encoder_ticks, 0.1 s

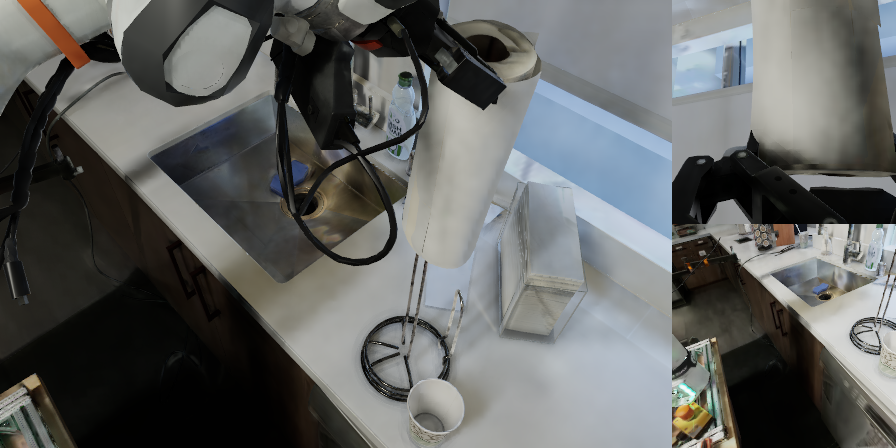R joints 11 0 -32 -76 4 127 -2, 656 -249 636, 74 -24 -62, 34 94 3, 82. Camera 259 -501 932, 42 50 -76, 76 -65 0
2171,2047,1679,1184,2089,3497,2020,82

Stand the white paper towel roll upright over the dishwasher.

2125,2114,1649,1259,2168,3479,1942,42
